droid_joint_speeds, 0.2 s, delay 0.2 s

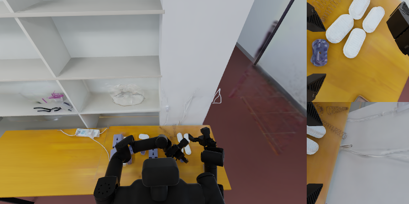R joints 3 -14 -21 -140 11 73 49, 488 -338 138, 80 23 -55, 28 -96 1, 108. L joints -68 4 -80 -93 116 59 61, 324 -216 68, 23 -37 -90, -85 -52 0, 85. Camera -107 20 1170, 68 -2 -73, -5 -100 -1

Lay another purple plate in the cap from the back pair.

[0.00, 0.00, 0.00, 0.00, 0.00, 0.00, 0.00, 0.00, 0.04, 0.01, -0.03, 0.01, -0.09, -0.02, -0.06, 0.21]
